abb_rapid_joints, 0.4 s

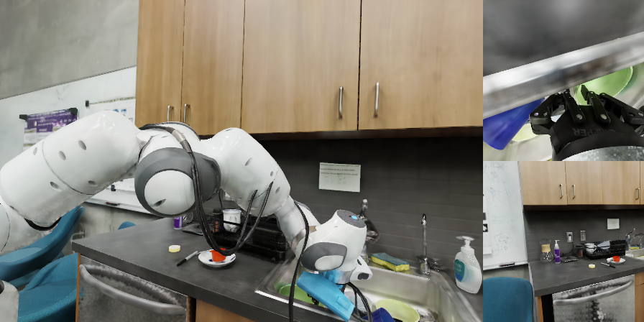R joints -69 56 31 -82 -1 138 -34, 576 -479 72, 35 21 -91, 24 92 30, 31. Camera -168 -538 505, 91 41 1, 41 -91 3
MoveAbsJ [-68.7,55.6,30.7,-82.5,-0.9,138.3,-34.4], vmax, fine, tool0;
g_MoveTo 31.0;

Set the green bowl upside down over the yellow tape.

MoveAbsJ [-69.0,55.4,30.7,-82.9,-0.8,138.7,-34.4], vmax, fine, tool0;
g_MoveTo 30.9;
